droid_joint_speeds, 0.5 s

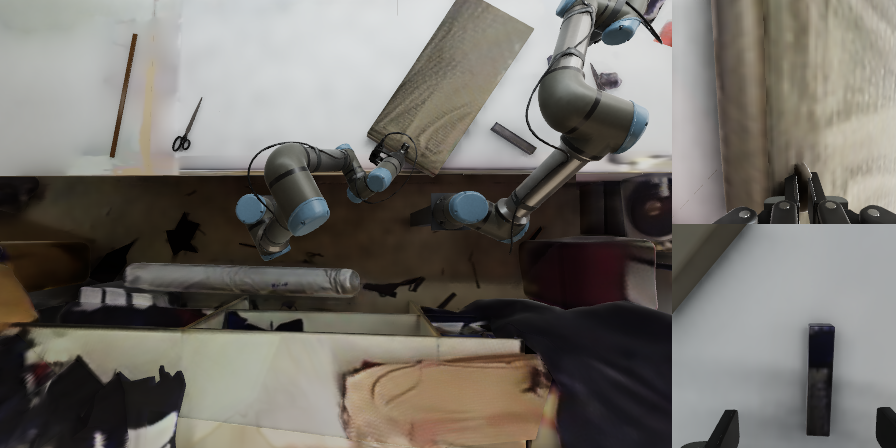R joints -115 -129 -69 -76 92 -36, 608 -815 115, -2 5 -100, 19 -98 -5, 87. L joints -152 -121 -120 12 107 -111, 257 -199 64, 58 -39 -72, 59 -41 70, 10. Camera -101 -12 1283, 4 8 -100, 0 -100 -8

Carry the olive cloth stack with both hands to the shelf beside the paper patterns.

[0.03, -0.04, 0.09, -0.15, 0.11, -0.05, 0.00, 0.10, 0.08, -0.13, 0.06, -0.14, 0.14, 1.00]
